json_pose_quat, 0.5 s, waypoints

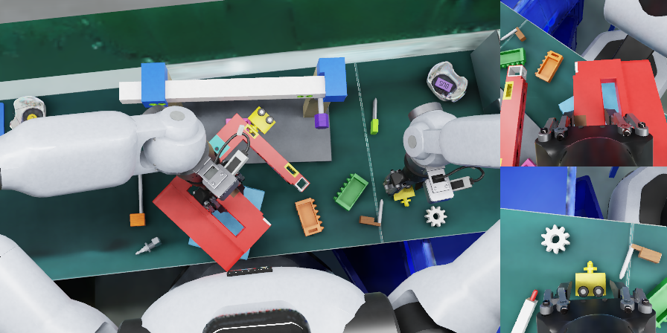R 242 -351 18, -19 -2 -98, -14 99 0, 59. L 246 17 139, -25 -25 -94, -65 76 -3, 44. Camera 120 -3 1273, 17 -2 -99, -11 -99 0
{"right": {"position": [0.242, -0.351, 0.018], "rotation": [0.097, 0.069, -0.993, 0.005], "gripper": 0.059}, "left": {"position": [0.246, 0.017, 0.139], "rotation": [0.162, 0.339, -0.924, 0.074], "gripper": 0.044}}

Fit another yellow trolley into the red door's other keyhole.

{"right": {"position": [0.242, -0.353, 0.015], "rotation": [0.094, 0.071, -0.993, 0.007], "gripper": 0.019}, "left": {"gripper": 0.000}}
